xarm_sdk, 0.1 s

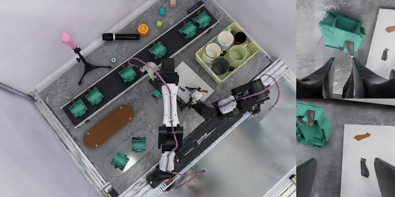R 255 -13 64, 98 14 -13, 14 -99 2, 83. L 330 62 123, 27 11 -96, 18 -98 -6, 23. Camera 138 300 1402, 15 -12 -98, -62 -78 0
right.set_servo_cartesian([255.4, -13.0, 63.7, 170.7, -82.6, 17.4])
right.set_gripper_position(832)
left.set_servo_cartesian([330.3, 62.3, 122.7, -176.4, -16.7, 9.2])
left.set_gripper_position(230)

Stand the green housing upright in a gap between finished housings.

right.set_servo_cartesian([244.5, 18.7, 69.9, 166.8, -81.8, 23.7])
right.set_gripper_position(835)
left.set_servo_cartesian([311.2, 103.8, 148.9, -178.5, -14.6, 10.0])
left.set_gripper_position(239)
